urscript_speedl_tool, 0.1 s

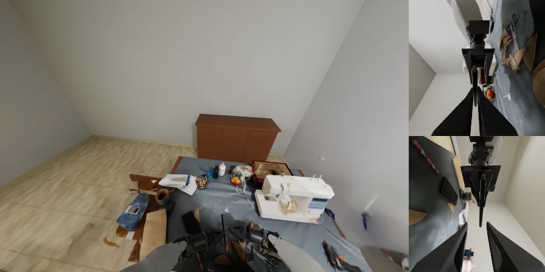R 148 735 233, -96 2 26, -2 -100 1, 37. L 97 726 209, 96 0 27, 0 100 1, 8. Base. Camera 882, 1 55 83, 100 -1 0

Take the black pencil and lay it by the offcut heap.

speedl(in_tool([0.076, 0.013, 0.129, -0.03, 0.16, 0.04]), a=5) # right
rq_move(148) # right
speedl(in_tool([0.000, 0.000, 0.000, 0.00, 0.00, 0.00]), a=5) # left
rq_move(250) # left
set_base([0.000, 0.000, 0.00])
